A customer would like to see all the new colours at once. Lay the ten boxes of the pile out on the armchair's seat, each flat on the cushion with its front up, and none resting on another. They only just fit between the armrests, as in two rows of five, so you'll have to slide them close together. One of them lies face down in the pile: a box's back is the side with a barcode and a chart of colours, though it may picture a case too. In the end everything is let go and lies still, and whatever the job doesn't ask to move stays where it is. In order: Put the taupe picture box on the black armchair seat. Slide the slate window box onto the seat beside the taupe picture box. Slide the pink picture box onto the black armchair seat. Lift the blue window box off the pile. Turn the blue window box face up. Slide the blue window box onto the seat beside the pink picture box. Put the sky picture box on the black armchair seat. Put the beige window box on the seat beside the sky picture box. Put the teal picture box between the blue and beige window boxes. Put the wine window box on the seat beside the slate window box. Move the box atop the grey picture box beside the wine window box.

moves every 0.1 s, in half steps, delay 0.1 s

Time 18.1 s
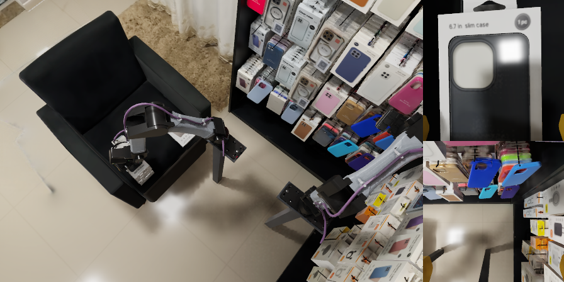C570 R643717334531589534576498435093 L407830349462590523569511571092

L490518495
L483510494500500503500
L483508494
L487510495506500497500
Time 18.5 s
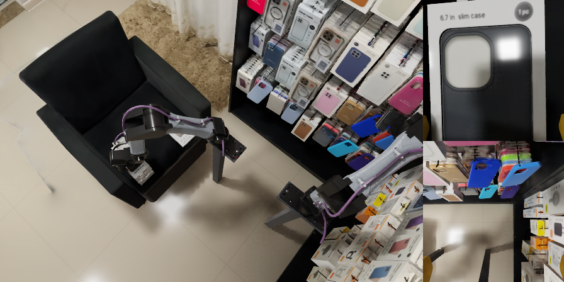C570 R643717334531589534576498435093 L407832348463590523570511571092

L499516499512500489500
L506518500516500485500
L513520502516500482500
L518518505513500485500
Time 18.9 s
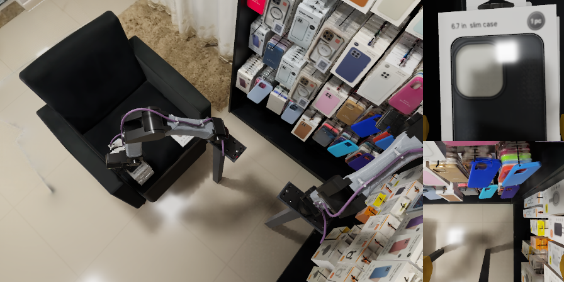C570 R643717334531589534576498435093 L404833347464589527569506572092

L518516508509502489500
L518514508505502490500
L515512508503502494500
L513512505
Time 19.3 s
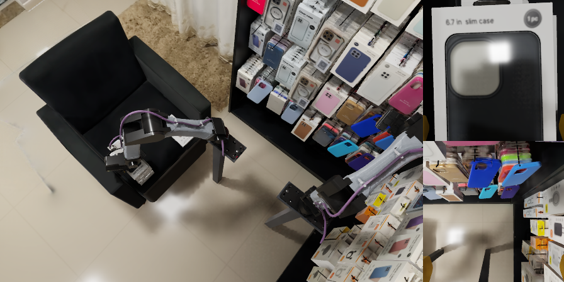C570 R643717334531589534576498435093 L404833347467590530570502572092

L511512506
L511510503
L508508503
L506504503
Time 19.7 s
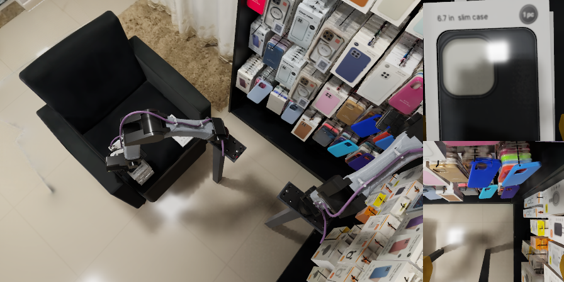C570 R643717334531589534576498435093 L405834347468590531570500571092

L504502502
L504502502
L504502502
L504502502
L504502502
L504502502
L504502502
L504502502
L504502502
L504502502
L504502502
L504502502
L504502502
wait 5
L500500500500500500484
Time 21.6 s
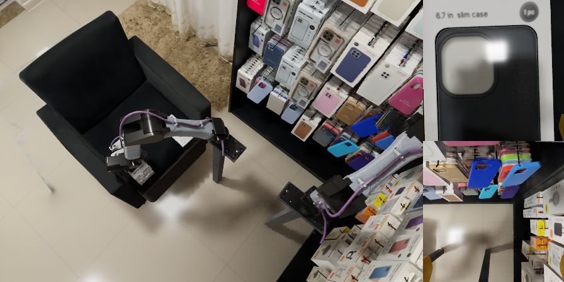C570 R643717334531589534576498435093 L406835348469590531570500571092

L500500500500500500484
L491488503499500501490
L484474507497502506491
L507454516499500501491
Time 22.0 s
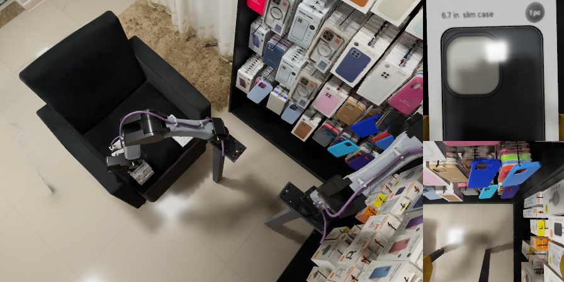C570 R643717334531589534576498435093 L406835348469590531570500571085

L527434524501498499491
L555438553506498495490
L557444573509498495490
L555460585511496498490
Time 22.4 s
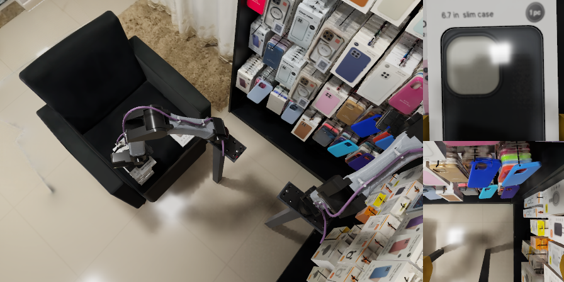C570 R643717334531589534576498435093 L416832353476591534571493570085

L552470591514494500490
L538488585513492505490
L523502580511490512490
L499534566508490520490
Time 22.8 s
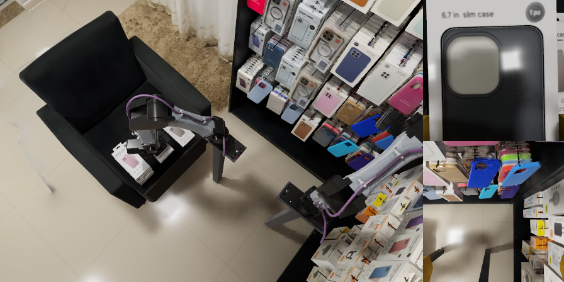C570 R643717334531589534576498435093 L435834368488591539570480569085

L492566556505490520490
L480592535505490517490
L468596519504490519490
L443576507502490523490
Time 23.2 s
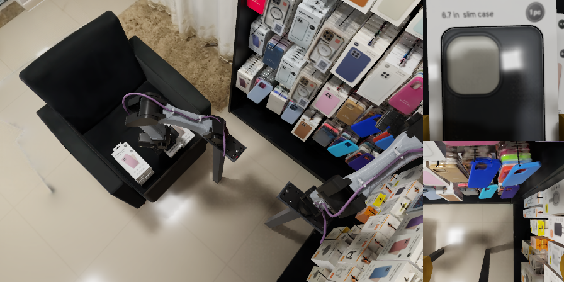C570 R643717334531589534576498435093 L445847376490591541569477568085

L422560504502492528490
L421538503500494527490
L432528503501494524490
L445520502501494518490
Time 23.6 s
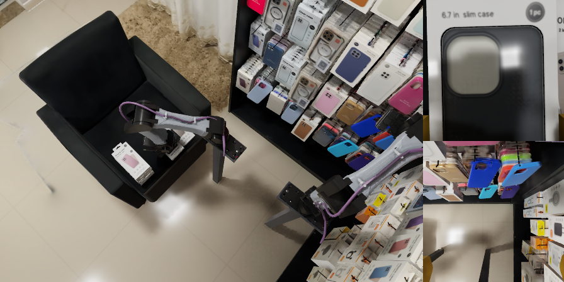C570 R643717334531589534576498435093 L442860377485590541569479570085

L452518501501496516490
L455510501500496514490
L456502500498496513490
L460498499498496510490
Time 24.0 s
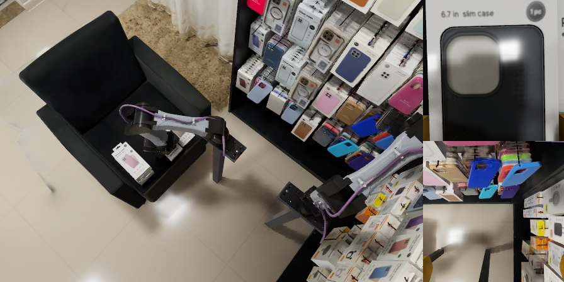C570 R643717334531589534576498435093 L441863377483589542569480570085

L463498499498496510490
L465498497498496510490
L468498497497496508490
L470496498497496508490
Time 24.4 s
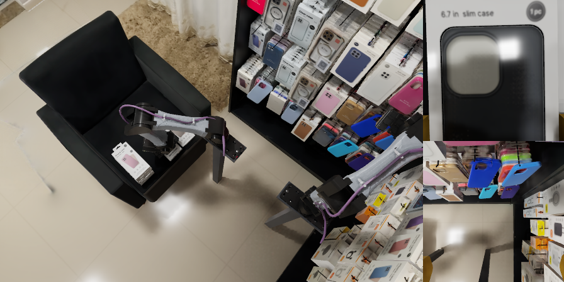C570 R643717334531589534576498435093 L439863377482589542569481570085

L476496498498496507490
L485496498498498504490
L489496500
L492498500
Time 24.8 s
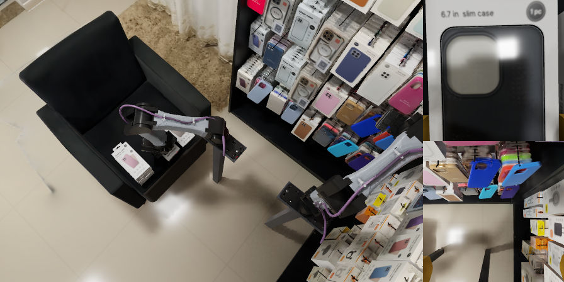C570 R643717334531589534576498435093 L437863377479589541568483571085

L494496500
L496496501
L496496501
L496496501
L496496501
L496496501
L496496501
L497498500
L497498500
L497498500
L497498500
L497498500
L497498500
L497498500
L497498500500500503514
L497498500500500503509
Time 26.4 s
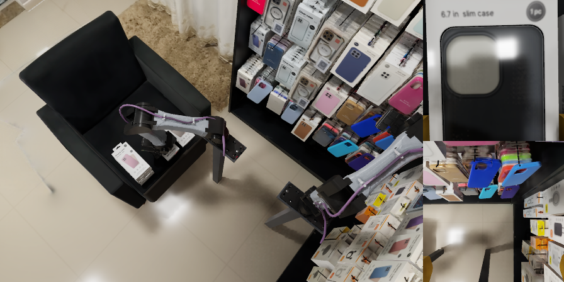C570 R643717334531589534576498435093 L437863377479589541568483571085

L503498506500500500505
L510498510
L522500521502500496494
L530500527503500494494
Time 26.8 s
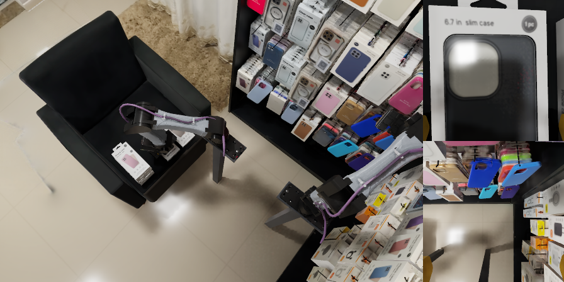C570 R643717334531589534576498435093 L436863378478588541569484571090

L537500531504498493492
L550502533505498490494
L554504534506498489492
L557506535506498489494
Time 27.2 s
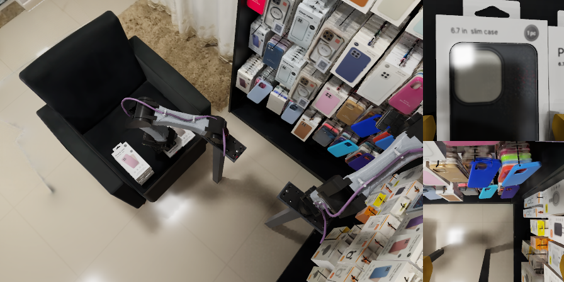C570 R643717334531589534576498435093 L438862383479588543570483570080

L554508529506496489494
L554510523506496489500
L549512512503496489500
L548514505502496487500
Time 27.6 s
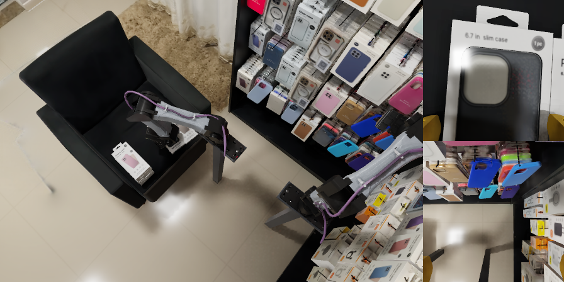C570 R643717334531589534576498435093 L441861389479587545570481569074

L547518500502498487500
L545518496500498489500
L544518494500500489500
L546518493500500489500
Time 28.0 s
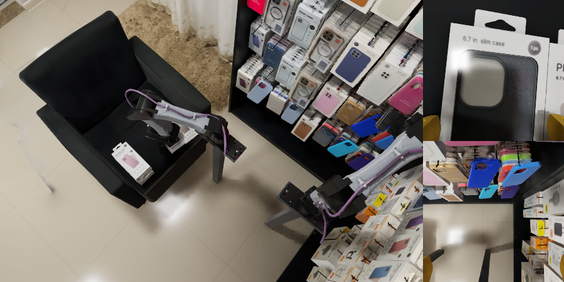C570 R643717334531589534576498435093 L441860390478586546569480570074

L546520493499500487500
L546520493499500487500
L543518493499500487500
L543518493499500487500
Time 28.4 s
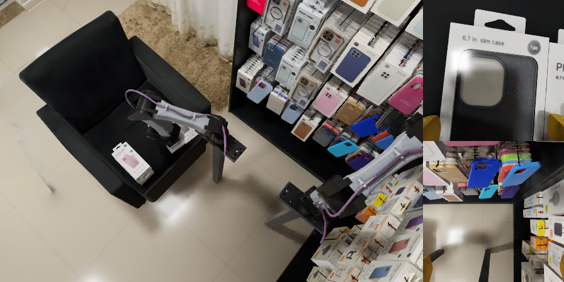C570 R643717334531589534576498435093 L441861390477586546569481570074

L538516494498500486500
L538516494499500484500
L538516494498500483500
L538516494498500483500
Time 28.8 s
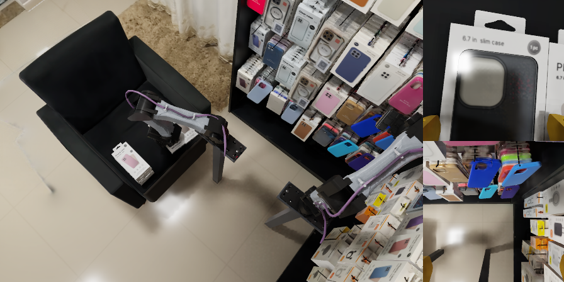C570 R643717334531589534576498435093 L441861390476585546569482570074

L527508497499500487500
L513500499500500494500
L493488498500500500500
L473476498500500506500
L496478466497502491500
L518480434492504477500
L527486423490506471500
L534492428490510471500
L527504461495514480500
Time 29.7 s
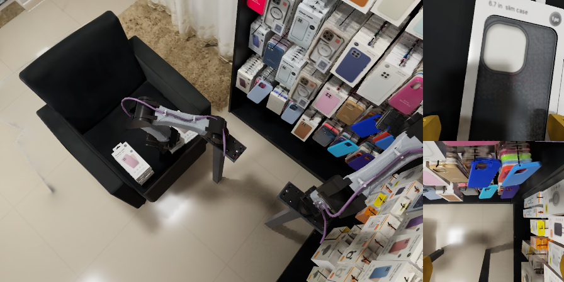C570 R643717334531589534576498435093 L444860380483589543564477573074

L513510482498514489500
L494512497500512497500
L490518498500510500500
L500516500500508497500
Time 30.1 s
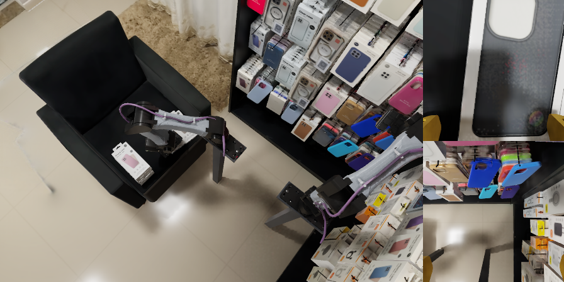C570 R643717334531589534576498435093 L447862377490590541565475572074

L507510499502506496500
L504504499500506497500
L500502500500506497500
L500502500500506497500
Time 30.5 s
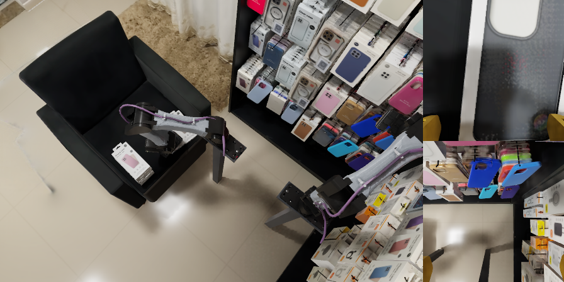C570 R643717334531589534576498435093 L447863377490591541565474571074

L504502504500506497500
L508502509499506496500
L518500516499504493500
L523500519499504493500
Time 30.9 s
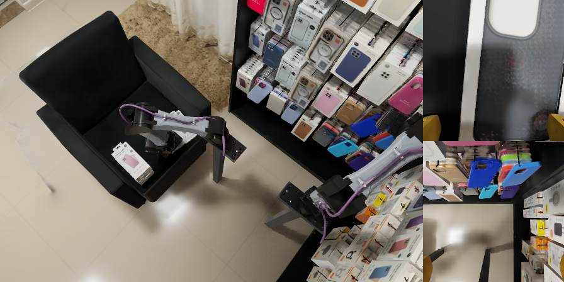C570 R643717334531589534576498435093 L447863377492591541566474570074

L527502524497502491500
L529502522496500490500
L530502521495498488500
L532502517495496488500
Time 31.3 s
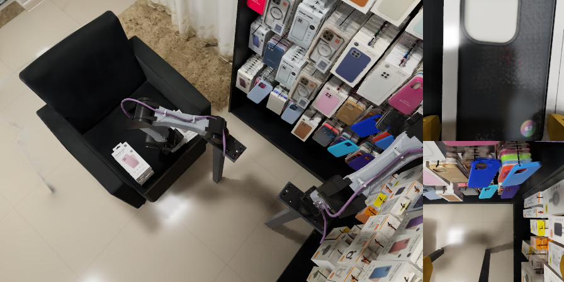C570 R643717334531589534576498435093 L449863381495591542569473567074

L531502510493494490500
L528502504495494491500
L521500499495494494500
L516500496496494496500
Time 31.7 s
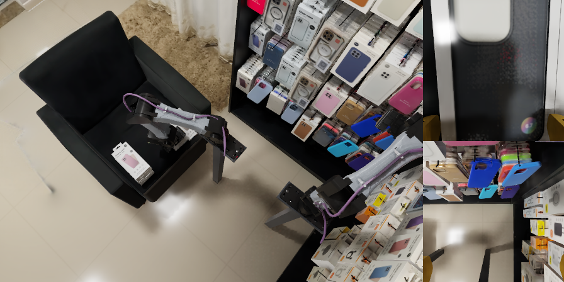C570 R643717334531589534576498435093 L451864384498591540569472567074

L513500496496496496500
L513500496496496496500
L513500496496496496500
L513500496
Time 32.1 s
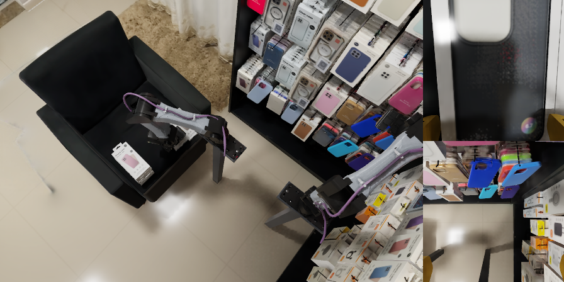C570 R643717334531589534576498435093 L452864384498592540568472568074

L511500498
L510500499
L508500500
L507500499
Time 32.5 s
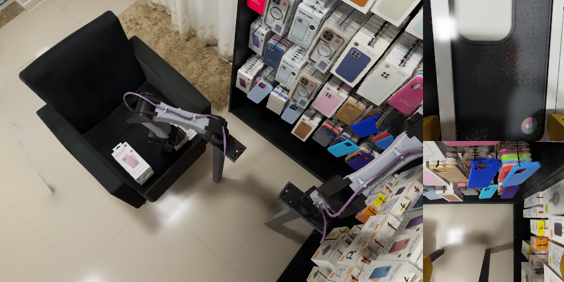C570 R643717334531589534576498435093 L452864384497592538567473569074

L507498499
L506498500
L506498500
L504500502
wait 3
L487490504503500503500
L471480507504500507500
L462450506505500512519
L450420505505500514519
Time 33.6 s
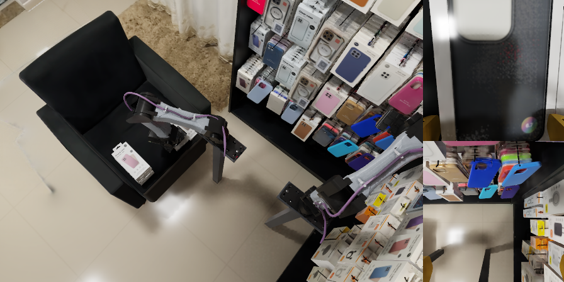C570 R643717334531589534576498435093 L453863383498592538567473569078

L434388491499500525511
L410374480494500538500
L394378459487500550500
L383392439480500557500
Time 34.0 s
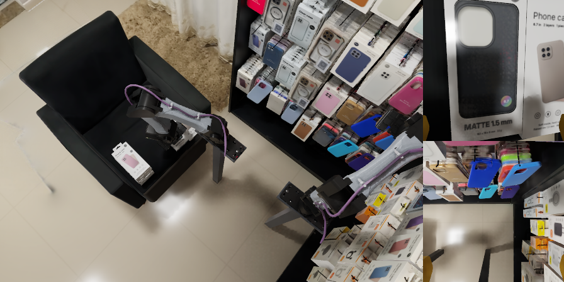C570 R643717334531589534576498435093 L451848383494592539567475570092

L372404425472500561500
L364404419469500564500
L347414410471502557500
L336424401474502551500
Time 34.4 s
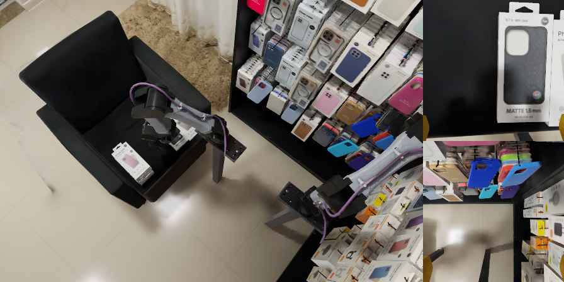C570 R643717334531589534576498435093 L441835374476592531569494573092

L325440392480504540500
L327450391483506532500
L345468404486508524500
L373490419489510518500
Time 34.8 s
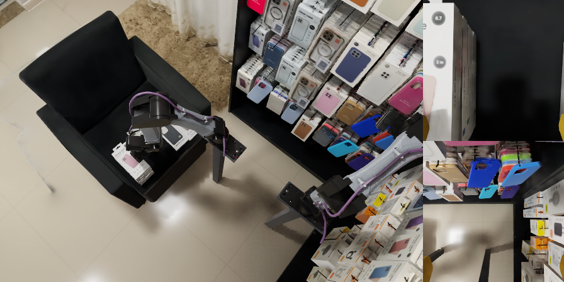C570 R643717334531589534576498435093 L420829359463590524566508574092

L423518449493510510500
L456534467494508505500
L470520479496508507500
L458500482497506514500
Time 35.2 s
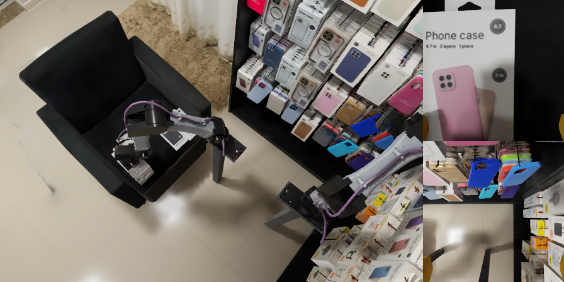C570 R643717334531589534576498435093 L413833353465591523568508573092

L446484480496504520500
L440478477495504521500
L441480478495502521500
L444480478494502520500
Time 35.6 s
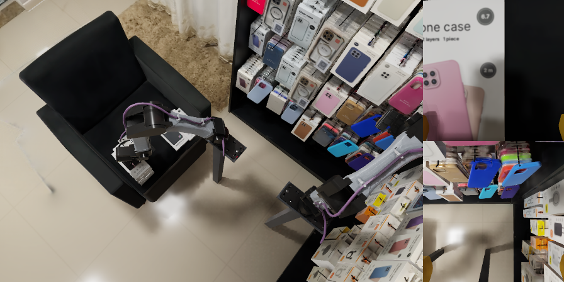C570 R643717334531589534576498435093 L413834353466591524569507572092

L454484480494502517500
L466490488494502514500
L479494492495502510500
L489498497498500507500
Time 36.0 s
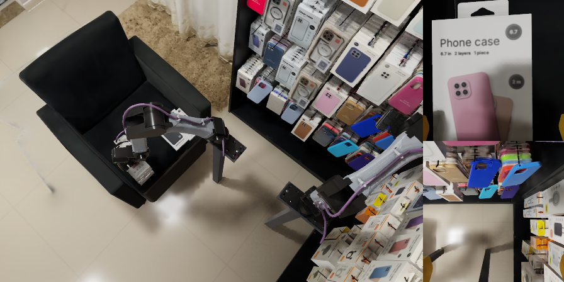C570 R643717334531589534576498435093 L408832350461589523569512571092

L493498498
L496498498
hold
hold
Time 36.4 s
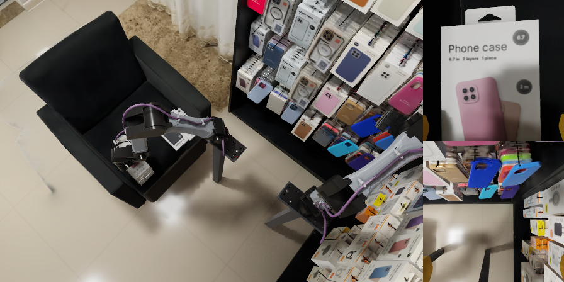C570 R643717334531589534576498435093 L406832350458588523569515571092

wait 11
L503510497
L502518496
L502524496
L499526499
L489516497
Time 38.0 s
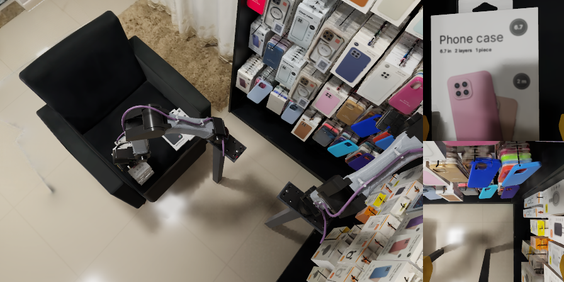C570 R643717334531589534576498435093 L408835350460589523569513571092

L480510494
L473502489498502504500
L472498488
L479500492504504499500
